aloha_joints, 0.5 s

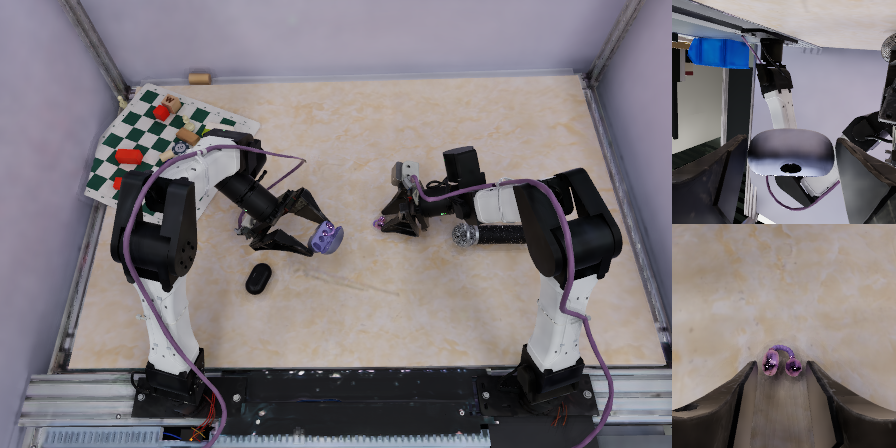R joints 16 112 54 11 -61 -43, 350 -62 26, 6 93 -36, 100 -8 -3, 36. L joints -14 116 82 -77 52 -70, 263 81 125, -42 -70 -57, 89 -45 -10, 65. Camera -156 10 960, 47 3 -88, 0 -100 -4
[-0.244, 2.019, 1.432, -1.350, 0.904, -1.225, 0.74, 0.283, 1.960, 0.944, 0.194, -1.057, -0.758, 0.42]

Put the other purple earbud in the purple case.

[-0.244, 2.019, 1.432, -1.350, 0.904, -1.225, 0.27, 0.295, 1.993, 0.961, 0.212, -1.061, -0.760, 0.41]
